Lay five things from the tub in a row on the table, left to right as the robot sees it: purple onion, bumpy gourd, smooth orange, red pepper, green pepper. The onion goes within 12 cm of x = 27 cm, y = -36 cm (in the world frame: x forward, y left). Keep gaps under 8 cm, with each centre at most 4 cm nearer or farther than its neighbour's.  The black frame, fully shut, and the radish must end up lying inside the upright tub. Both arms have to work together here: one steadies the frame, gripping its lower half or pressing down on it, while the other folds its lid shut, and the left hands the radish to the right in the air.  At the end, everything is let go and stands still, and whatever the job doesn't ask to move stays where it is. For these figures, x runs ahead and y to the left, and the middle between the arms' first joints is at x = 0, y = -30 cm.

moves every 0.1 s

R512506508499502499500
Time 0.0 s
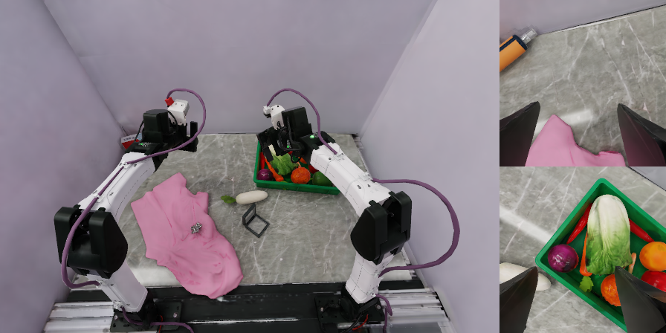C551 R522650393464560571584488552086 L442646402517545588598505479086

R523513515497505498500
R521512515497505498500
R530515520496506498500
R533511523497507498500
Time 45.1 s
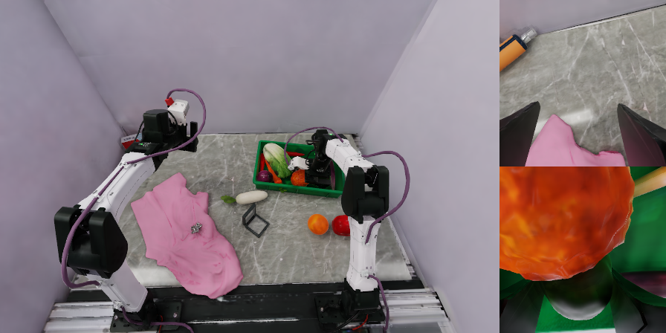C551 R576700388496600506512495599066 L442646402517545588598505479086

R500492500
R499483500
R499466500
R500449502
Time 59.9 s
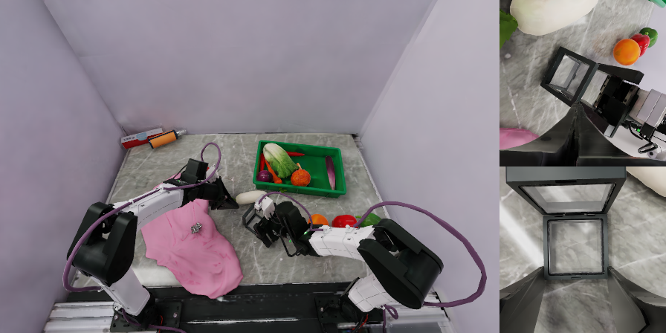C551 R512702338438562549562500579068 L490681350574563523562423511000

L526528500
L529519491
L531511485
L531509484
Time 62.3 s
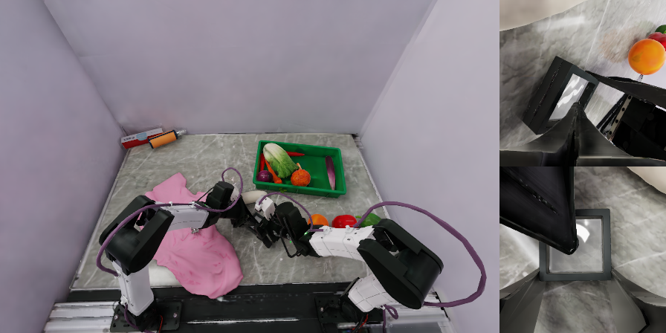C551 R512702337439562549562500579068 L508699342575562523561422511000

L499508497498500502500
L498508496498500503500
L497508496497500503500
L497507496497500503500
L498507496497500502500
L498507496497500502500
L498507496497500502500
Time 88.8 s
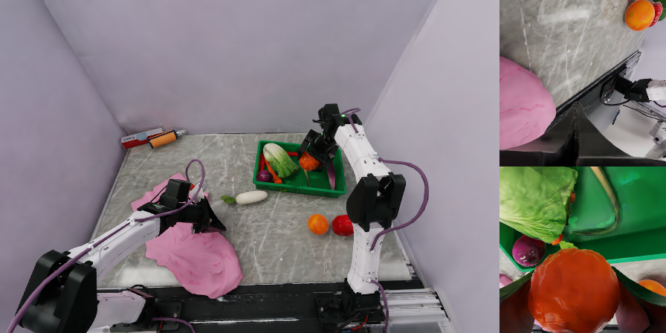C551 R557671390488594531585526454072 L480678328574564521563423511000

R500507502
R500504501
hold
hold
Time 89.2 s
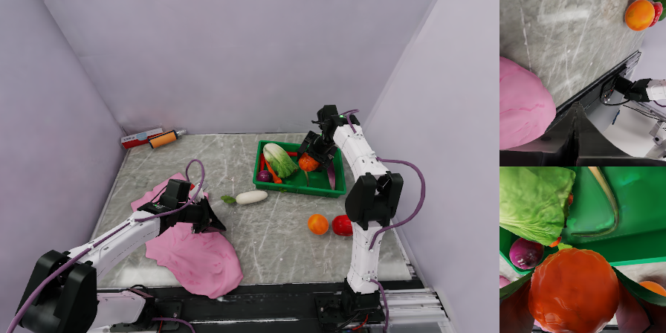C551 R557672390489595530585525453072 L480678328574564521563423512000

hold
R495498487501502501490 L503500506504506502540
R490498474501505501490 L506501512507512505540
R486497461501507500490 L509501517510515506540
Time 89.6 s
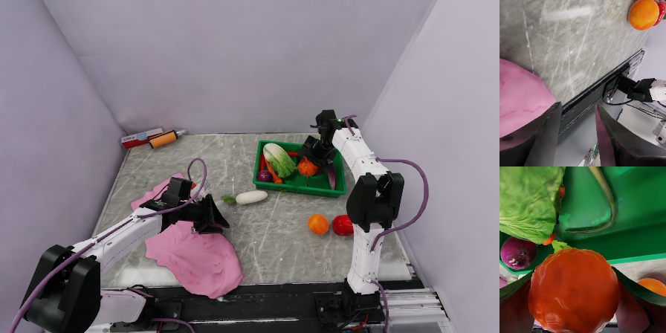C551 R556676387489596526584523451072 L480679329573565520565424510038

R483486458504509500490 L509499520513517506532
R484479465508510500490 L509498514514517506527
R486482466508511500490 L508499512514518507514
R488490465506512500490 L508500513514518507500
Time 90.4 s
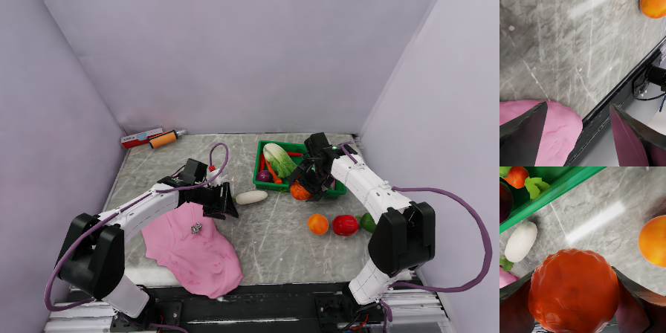C551 R545674357494596528575523438072 L485679340570570512571434475070

R489500463504512500490 L507502514513517508500
R490504463504513500490 L506503514513518508500
R491507464503513499490 L506502514513517508500
R493518469503512499490 L506503514513518508500
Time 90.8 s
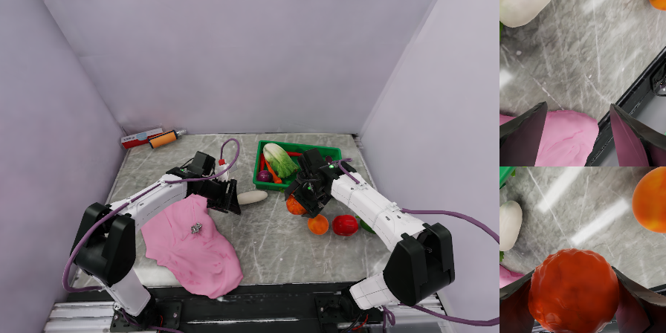C551 R540675344496595530570523433072 L487680345567574509570441458070

R495527476503511499490 L507503515513519509500
R499529484503509499490 L506502513512517508500
R501534494504507499490 L506503514513518508500
R502536503505505500490 L506503513513519509500
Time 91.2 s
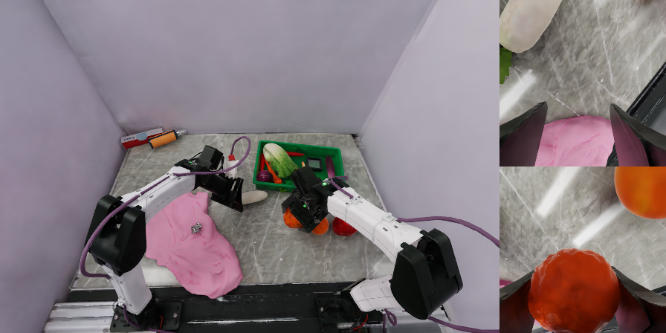C551 R539685337499596528566521428072 L489681349564577507565451443070

R502530506506503500490 L505502512511516508500
R502530506505502500490 L507503515513518508500
R501530507505502500490 L506504515513519509500
R502534505503501499490 L508503519515522510500
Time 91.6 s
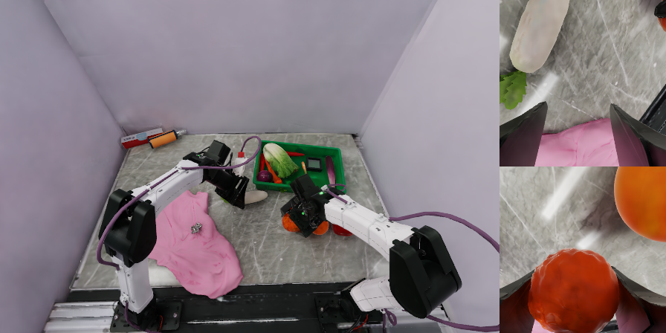C551 R539693338499595531564525428072 L492681354559580506558462428070

R503534503 L510503520516524511500
R503523504 L509504519516524512500
R503513504503501499490 L507504518516524512500
R503507503503501499490 L506505519516524512500
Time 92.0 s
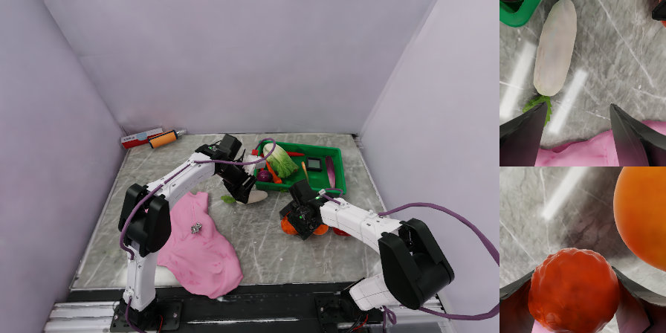C551 R539699339498595532564525428072 L496682361553584506544478413070

R504506501 L506505519516524512500
R506506498500501497514 L506504519516524512500
R506507497500501497513 L506504517515523512500
R506506497500501497513 L503503511511517509500
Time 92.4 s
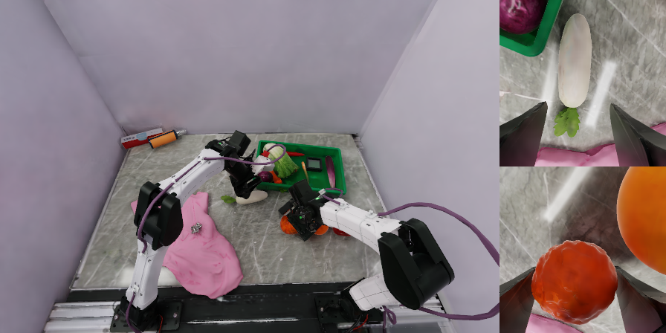C551 R539699339499594533564526428083 L498683367548588508529492405070

R504504497 L500502505507512507500
R504489496 L498501500503507505500
R505474495 L499500500502505503500
R505462494 L501500500502503502500
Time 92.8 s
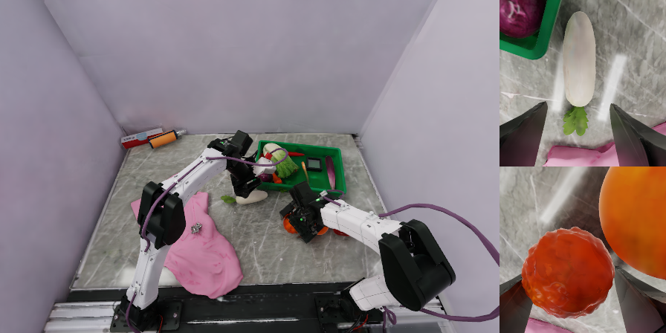C551 R541700338501595532564524427084 L498683368544589508522498402070

R503453496 L501500500501503502500
R502454499
R503463497
R504476495
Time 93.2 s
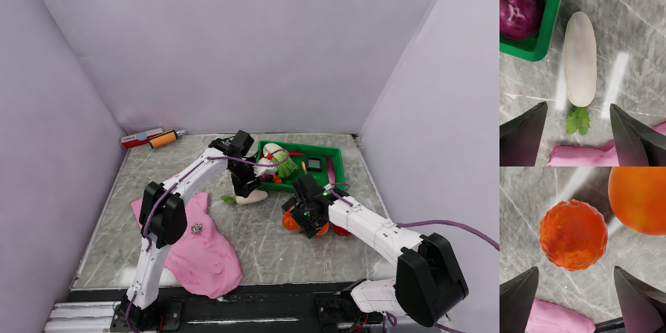C551 R541689338500594534564526428084 L498683369543590508519499402070

R503479495
R502479497
R501476500
R501475501
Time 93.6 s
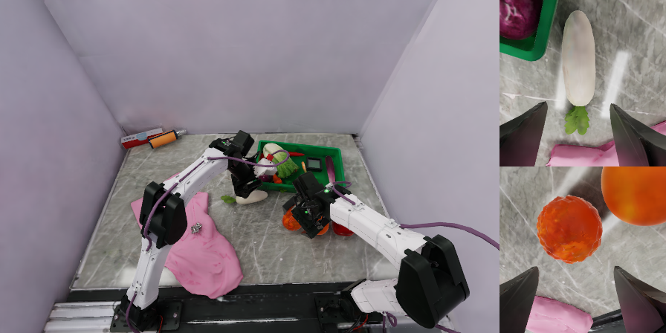C551 R541686336502595531564523427084 L498683368543590507519499402070

R500476501
R500477500
R500478501
R501480501
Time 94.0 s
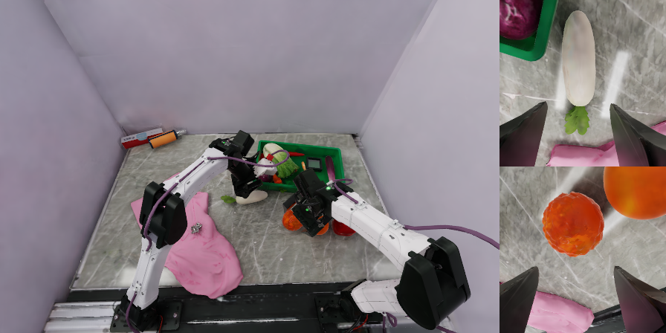C551 R541683336502595531564523427084 L498683368543590507519499402070

R500483501
R500485501
R500486501
R500486502
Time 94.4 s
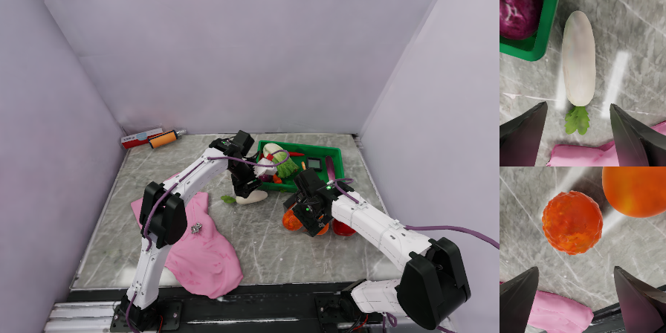C551 R541682336502595531564522427084 L498683368543590507519499402070

R500486502
R499487502
R500492501
R500497500
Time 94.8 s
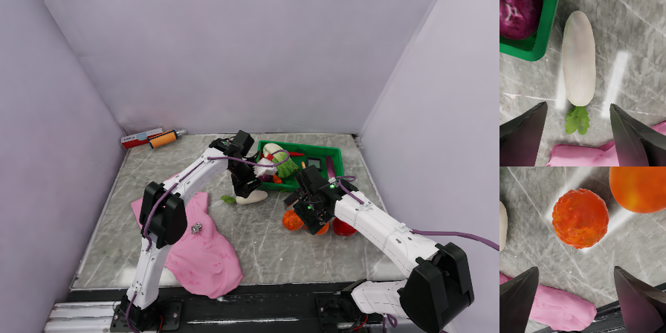C551 R541678337500594534564526427084 L498683368543590507519499402070

hold
hold
hold
hold
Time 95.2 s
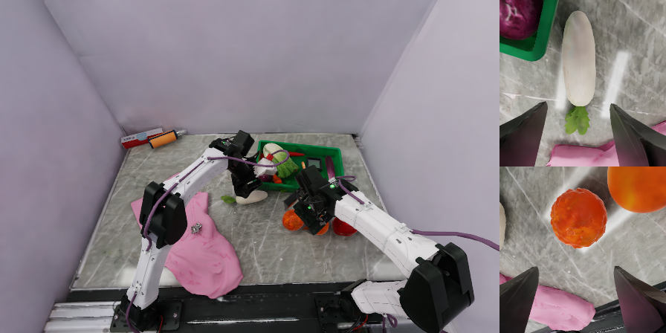C551 R541678336501594533564525428084 L498683368543590507519499402070

hold
L500511500
L500522500500499500500
L500536500500498500500
L500547498
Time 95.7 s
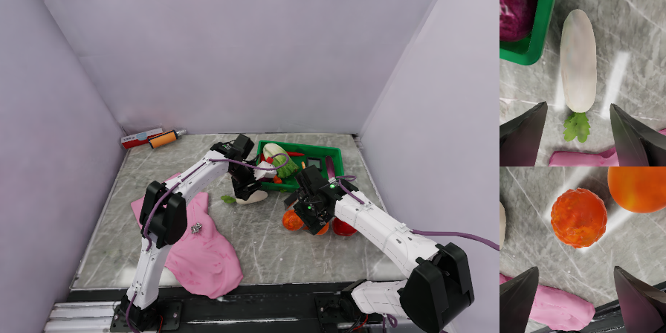C551 R541678336501594533565525428084 L498689368542590506519498402070

L501545500
L503541503502498498500
L503535504503498498500
L502531502
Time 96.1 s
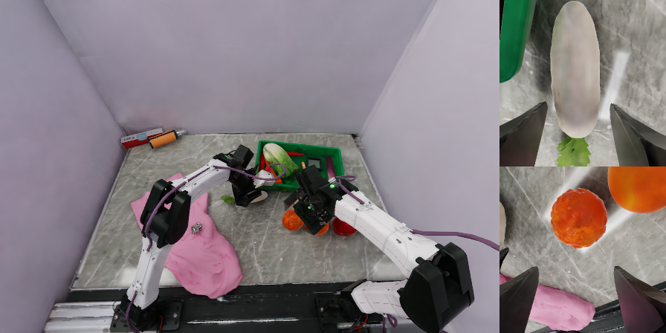C551 R541678336501594533565525428084 L498700368543590507520498402070

L502521502
L501513501
L500508500
L499508498
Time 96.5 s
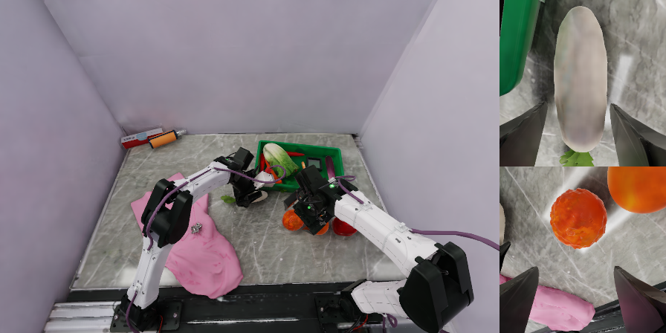C551 R541678336501594533565525428084 L499702369544589509520500402070

L497508496499499501460
L497509496498499501460
L497508496498499502460
L497507496499499501460
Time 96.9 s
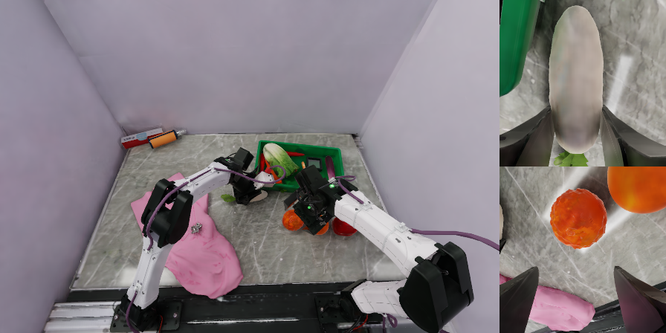C551 R541678336501594533565525428084 L499703369544589509520500402046

L497507496499499501460
L497507496499500502460
R496496504501496503500 L497492494
R493493507503491505500 L497477492
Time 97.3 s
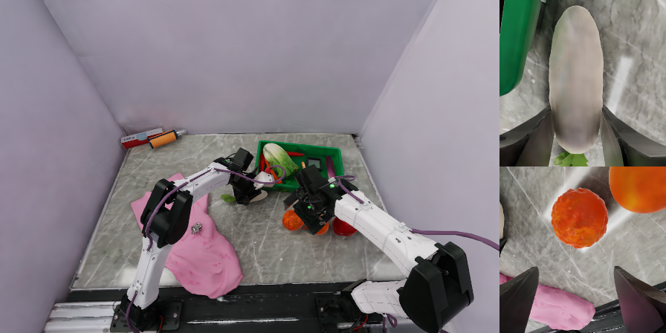C551 R541678337499594533565526428084 L499703369545589510521500402046

R490489510504488507500 L497462490
R488488511505485508500 L498448489498500501490
R488489509505487507500 L500444493
R487488510505486507500 L503438495501493494490
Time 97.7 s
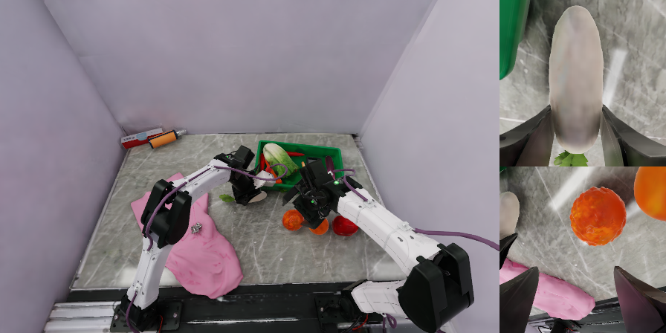C551 R539675340489593536570533437084 L498699366541591506522496402046

R485487510506484507500 L504436493500487489490
R484485513507482509500 L506439492499482485490
R484484514507481509500 L507445492498480482490
R483484514507481510500 L508456493497478481490
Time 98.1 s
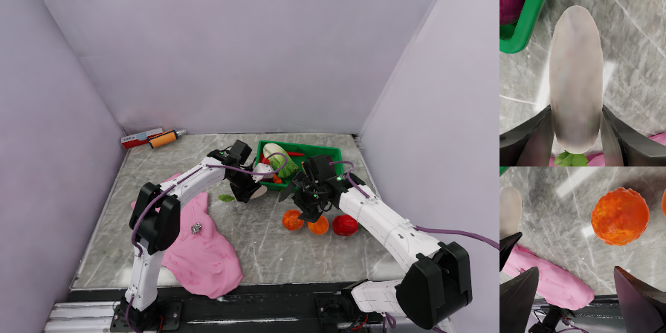C551 R536672343478590538575540447084 L498689364546588510534493406046

R482484514508481510500 L510463496496477480490
R482484513508480510500 L511465498497477479490
R482483512508480510500 L511462501498477478490
R482482513508480511500 L511457504500476477490
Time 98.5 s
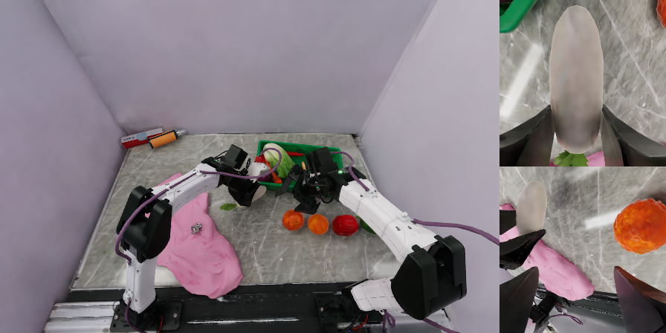C551 R532668348463585538578550464084 L499688359553583515555480419046

R481481513508480511500 L512454507501476477490
R481481512508480511500 L512454508501476476490
R481481512509480511500 L511455507501476476490
R481481511509479511500 L510457507501476477490
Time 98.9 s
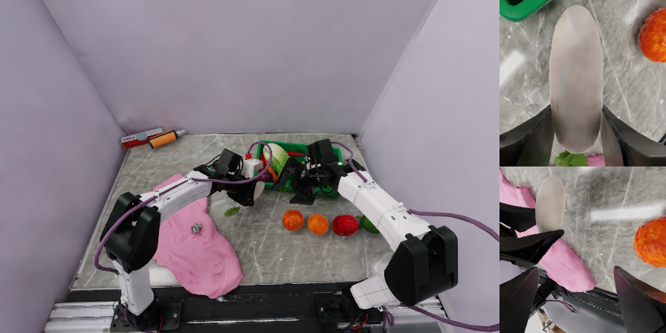C551 R528664352451580536578558477084 L501684357559577524567469432046

R481481511509479512500 L510456508501476477490
R481480511509479512500 L510455509502475478490
R481481510509480512500 L509455510502475478490
R482480509509480512500 L509456509502474479490
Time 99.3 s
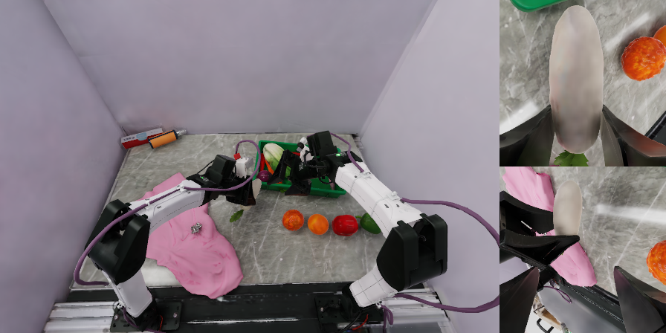C551 R523659357437571531574567496084 L501681356563569535576454454046

R482479509509479512500 L508456510503474479490
R482479509508479512500 L509456508503474479490
R482480508508479512500 L510456507503475479490
R484483503506480511500 L511455507503475479490
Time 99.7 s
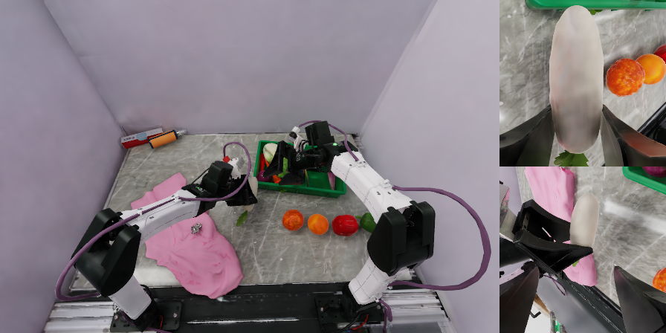C551 R519654362426562525567573514084 L502678355562563548578442476046

R485485500505481510500 L510455507503475479490
R478496499503486508500 L508456507503475479490
R469507499501490506500 L507457507503476480490
R463516498500493504500 L505460509505482484490
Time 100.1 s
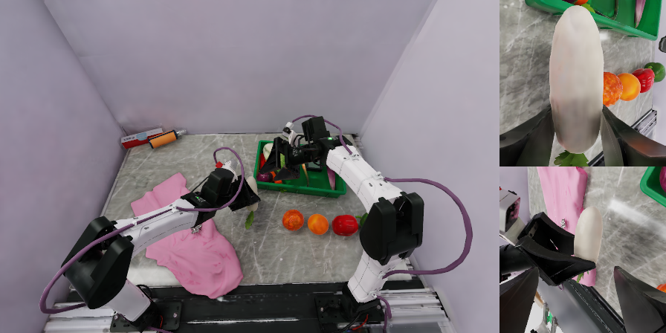C551 R515654365421558520561576523084 L504675353558557558573432494046

R460518498500495504500 L504463511506488488490
R463517498499496503500 L502466511507492491490
R472516499499499503500 L502469509508495493490
R478515501 L502470507508497494490
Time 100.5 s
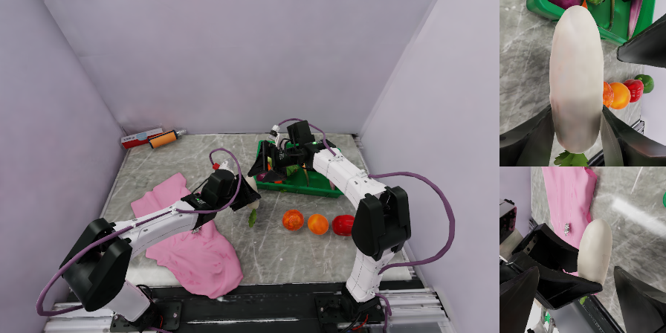C551 R506657365419556517558577526084 L504673354556556562571429500046

R481514500 L503470506508498494490
R483513498 L503473505508499495490
R484514497 L502481503506500496490
R485514496 L502491502503500498490
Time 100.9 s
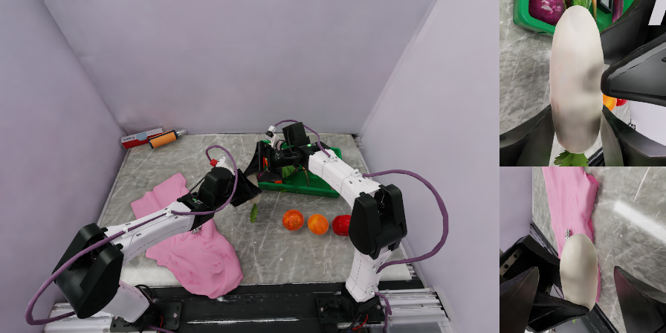C551 R502659367418555518557577526084 L505665356557548567567425496046

R486514496
R486514495 L500504500
R487513494 L500504500
R490511494 L500504500
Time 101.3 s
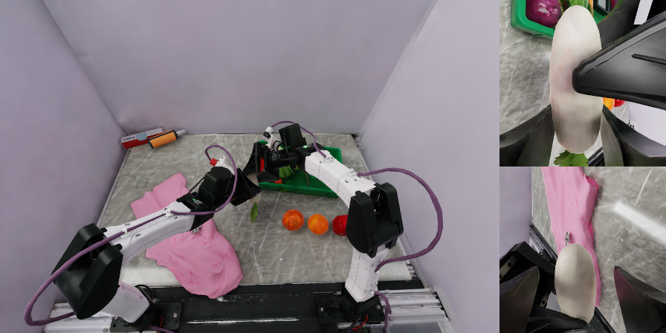C551 R500661368418555518557577526084 L505665356558547567566425496046

R492510493 L500504500
R494509493 L500504500
R494509493497499499500 L500504500
R494510493497499499500 L500504500
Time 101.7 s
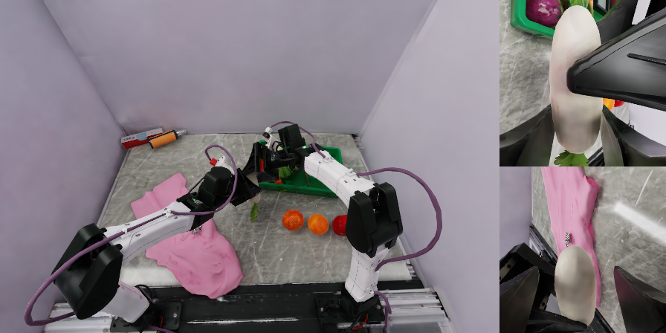C551 R499661367418555518558578526084 L505665356558547567566425496046

R495508493 L500504500
R496506495 L500504500
R499502498 L500503500
L500503500
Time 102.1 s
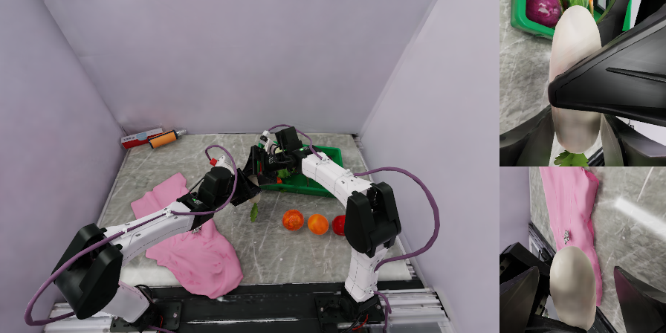C551 R498663366419556516558578525084 L505665356558547567566425496046

L500503500
L500503500
hold
hold
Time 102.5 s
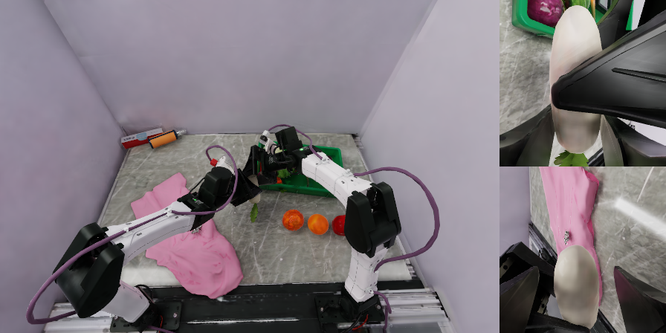C551 R498663366418556516558578525084 L505666356557548567567425496046

hold
hold
R500500500500500500460
R500500500500500500460
R500500500500500500460
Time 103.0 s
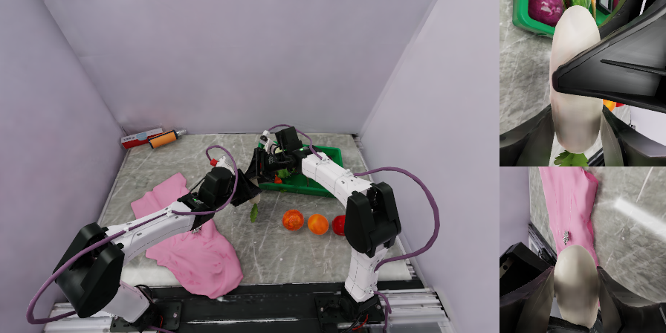C551 R498664366419556517558577525045 L505666356557548567567426496046

R500499500500500500460
R500498500500499501460
R500498500500499501460
R500498499500499501460
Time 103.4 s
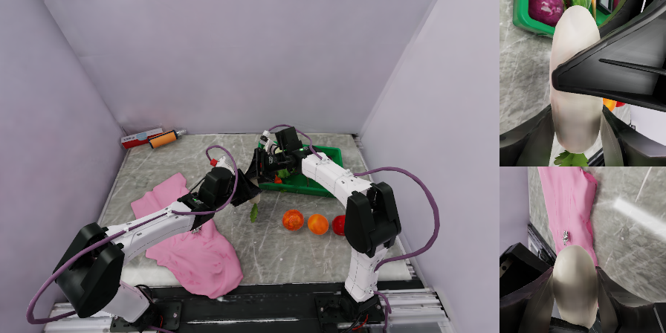C551 R498664366419556517559577525043 L505666356557548567567426496046

R499498499 L500499500500500500530
R499498499 L500499500500500500530
R499498499 L500499500500500500528
R499498499
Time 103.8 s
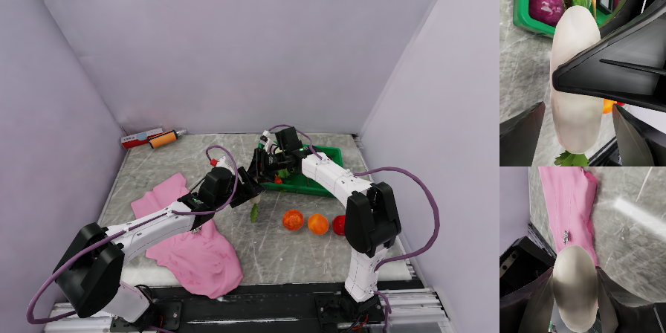C551 R498664366419556516558577525043 L505666356557548567567426496075

hold
hold
hold
L492492491
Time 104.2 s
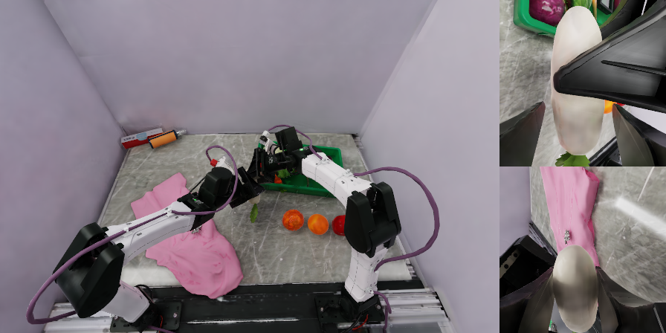C551 R498663366418555516558578525043 L505666356557548566567426497075

L483485482
L474478473
L467474466
L470480468
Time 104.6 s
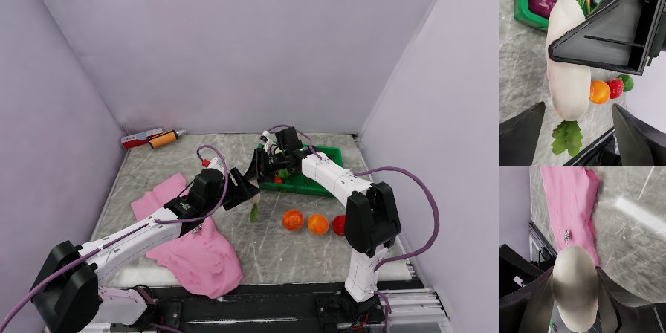C551 R498663365418555516558578525043 L499657349558545568565425495075

R510499503 L466493472
R521499506 L460505476497501503500
R528499508 L455511478496501504500
R538501512503498496490 L452511479497502504500
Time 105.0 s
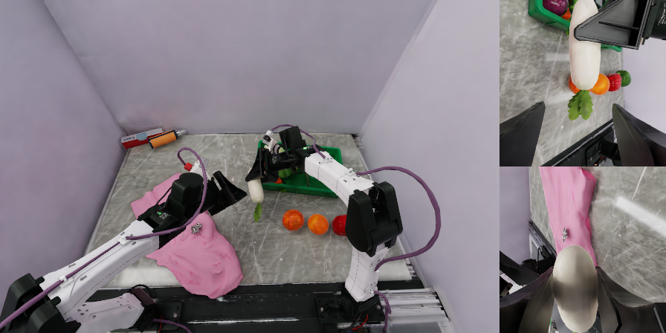C551 R502664367418556516558578524043 L488654343557545569565424496075

R542501513505495493490 L454509480498503503500
R542502512506491491490 L454511481498504503500
R541506509507487487490 L457514482497504503500
R540511506508485483490 L460514482497505503500
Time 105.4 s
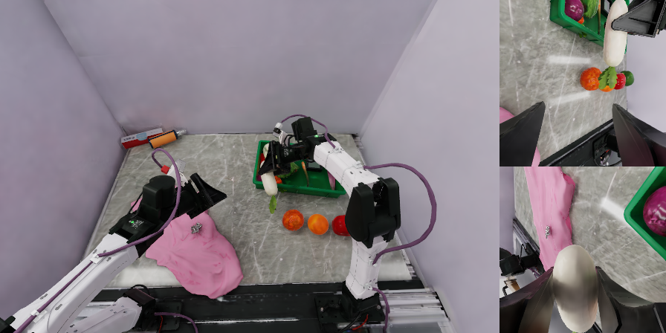C551 R513663374422560515561571534043 L473652341555545570565424498075

R537513503508483480490 L476515483497506503500
R537515501509482478490 L489515485498506502500
R538516502509483476490 L499515487498507502500
R540517502509483475490 L501515490498506502500
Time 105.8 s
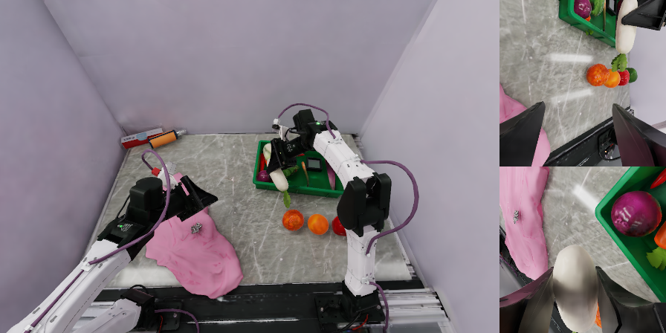C551 R519665377428569511564558550043 L468653339555546569566424498075

R541517502509484474490 L500512492498504502500
R541516503509484474490 L501511493499504502500
R542515503509484474490 L500509494499503501500
R542514505509484474490 L500506496
